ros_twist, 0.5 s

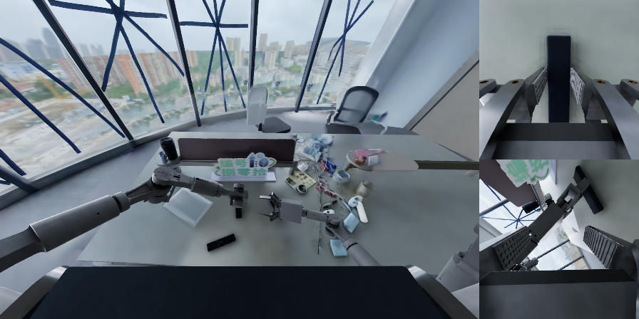R 408 -111 162, 32 92 -21, -49 -2 -87, 77. L 493 6 23, 29 2 -96, 6 -100 0, 35. Base. Camera 58 -2 811, 73 0 -68, 0 -100 0

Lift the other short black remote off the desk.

right_twist: {linear: {x: 0.000, y: 0.000, z: 0.000}, angular: {x: 0.00, y: 0.00, z: 0.00}}
right_gripper: {position: 0.080}
left_twist: {linear: {x: -0.018, y: 0.003, z: 0.029}, angular: {x: 0.00, y: 0.00, z: -0.01}}
left_gripper: {position: 0.080}
cmd_vel: {linear: {x: 0.000, y: 0.000}, angular: {z: 0.000}}
